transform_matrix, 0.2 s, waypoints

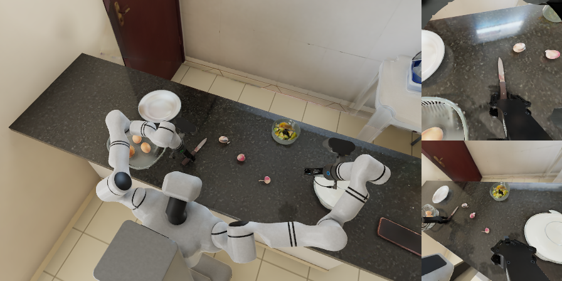R 355 -380 169, 27 38 -88, 34 -90 -29, 0. L 319 121 16, 28 -7 -96, -26 -97 -1, 39. Camera -226 -222 1146, 50 21 -84, 38 -92 0
right matrix: 0.902 0.335 0.273 0.355 0.218 -0.898 0.382 -0.380 0.373 -0.285 -0.883 0.169; gripper: 0.000
left matrix: 0.925 -0.256 0.281 0.319 -0.247 -0.967 -0.069 0.121 0.289 -0.006 -0.957 0.016; gripper: 0.039

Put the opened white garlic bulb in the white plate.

right matrix: 0.901 0.336 0.274 0.355 0.218 -0.898 0.383 -0.380 0.374 -0.285 -0.882 0.169
left matrix: 0.925 -0.256 0.281 0.313 -0.247 -0.967 -0.069 0.122 0.290 -0.005 -0.957 0.045; gripper: 0.040
